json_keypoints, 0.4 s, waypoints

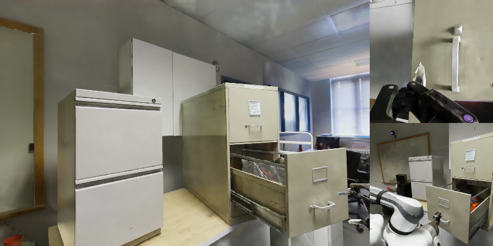R 244 -328 232, 94 14 -31, 33 -7 94, 88. Camera 39 519 536, 81 -58 2, -58 -81 -2
{"arm": {"points": [131.4, -345.2, 269.5, 226.5, -324.0, 181.2, 261.6, -331.6, 282.6]}}

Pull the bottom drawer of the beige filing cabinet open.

{"arm": {"points": [113.2, -342.2, 277.1, 207.6, -315.2, 189.7, 242.7, -324.4, 290.7]}}
